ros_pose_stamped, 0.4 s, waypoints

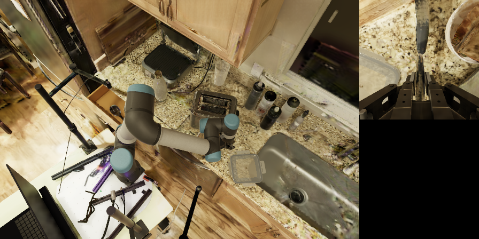R 469 -351 85, 0 -6 -100, 38 93 -6, 15. Camera -110 -497 1435, 35 30 -89, 65 -76 0
pose: {position: {x: 0.4687, y: -0.3508, z: 0.0848}, orientation: {x: 0.191, y: 0.981, z: -0.030, w: 0.005}}
gripper: {position: 0.0153}

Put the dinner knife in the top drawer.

pose: {position: {x: 0.3699, y: -0.3014, z: 0.1552}, orientation: {x: 0.413, y: 0.894, z: -0.161, w: 0.068}}
gripper: {position: 0.0000}
